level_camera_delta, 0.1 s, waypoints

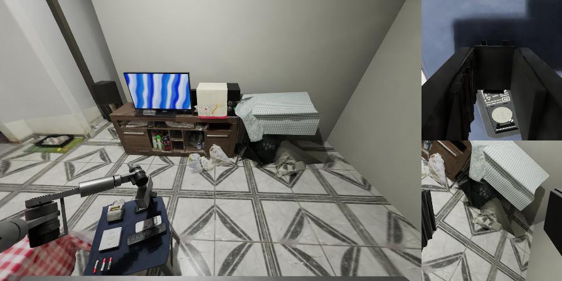R 516 59 269, -1 47 88, 77 -57 30, 72. L -362 780 470, -5 100 6, 11 6 -99, 22. Base. Camera 822, 0 58 81, 100 1 0

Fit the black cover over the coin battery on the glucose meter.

R500500500500500500500 L462494491501480500495 B500500500
